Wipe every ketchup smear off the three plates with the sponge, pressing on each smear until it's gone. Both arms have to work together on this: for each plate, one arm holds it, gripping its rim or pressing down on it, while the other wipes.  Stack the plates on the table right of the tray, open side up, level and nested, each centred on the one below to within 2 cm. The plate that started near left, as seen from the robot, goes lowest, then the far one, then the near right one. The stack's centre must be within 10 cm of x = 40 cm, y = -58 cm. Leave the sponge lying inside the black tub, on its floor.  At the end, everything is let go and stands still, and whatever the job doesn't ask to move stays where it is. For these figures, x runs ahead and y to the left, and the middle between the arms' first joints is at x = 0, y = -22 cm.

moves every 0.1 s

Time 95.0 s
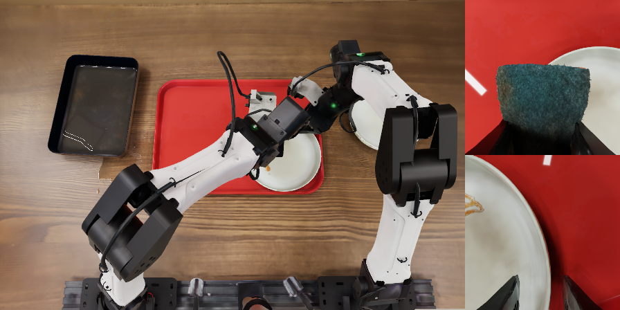C572 R536724341456589489552535578031 L510709330502588547600500497040

R499502503 L513514490499499501490
R499501504 L513514491
R499500505 L512513492
R499498507 L511510495
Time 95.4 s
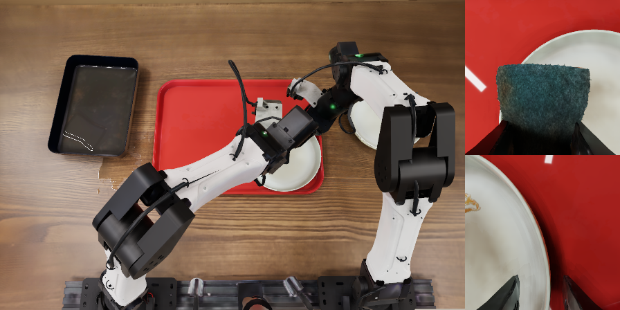C572 R536726340457589488552536577031 L513713327501589545600500497040

R499497507 L509508496500500501490
R499496508 L508508496
R499495508 L508508496
R499495509 L508509495
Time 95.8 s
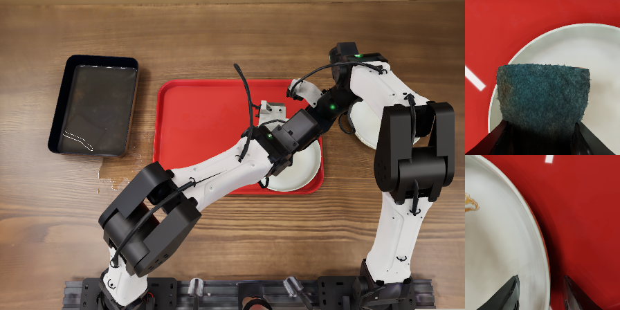C572 R536726340456589487552536577031 L515715326501589545600501497040

R499495509 L508508496
R499496509 L506506497
R499496506 L504504498
R499497503 L503502499
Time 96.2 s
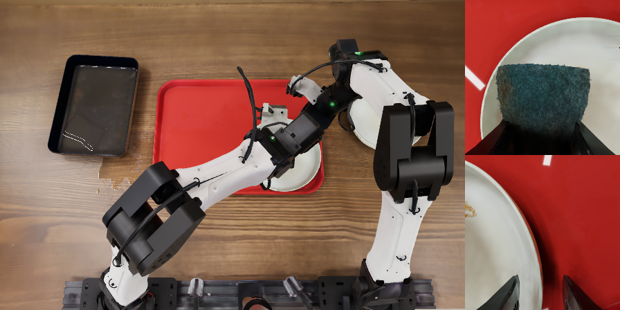C572 R536725342456589489552535578031 L516716325501589545600501497040

R500498502 L503502499
R500499502 L503502499
L503502499
L503502499
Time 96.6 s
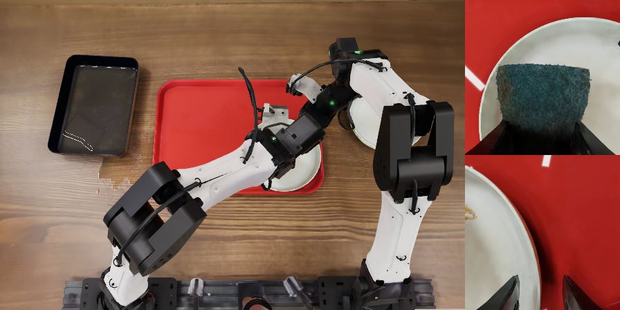C572 R536725343456589490552534578031 L516716325501589545600501497040

L502502499
hold
hold
hold
hold
